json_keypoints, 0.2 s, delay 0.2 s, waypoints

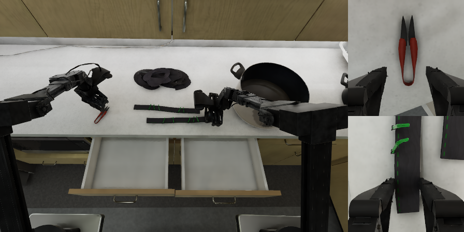R 473 -164 31, 1 25 -97, 100 0 1, 27. L 507 342 61, -1 0 -100, -47 -88 1, 43. Camera 97 -4 766, 46 -1 -89, 1 -100 1
{"right": {"points": [471.1, -194.1, 147.1, 449.3, -164.4, 30.5, 496.2, -164.4, 31.1]}, "left": {"points": [507.9, 342.3, 180.7, 491.9, 314.3, 60.9, 521.5, 370.2, 60.6]}}

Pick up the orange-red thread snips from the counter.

{"right": {"points": [468.6, -188.5, 135.6, 449.8, -159.3, 19.4, 484.4, -159.1, 19.0]}, "left": {"points": [508.3, 342.5, 180.6, 491.9, 314.1, 60.9, 521.7, 370.4, 60.4]}}
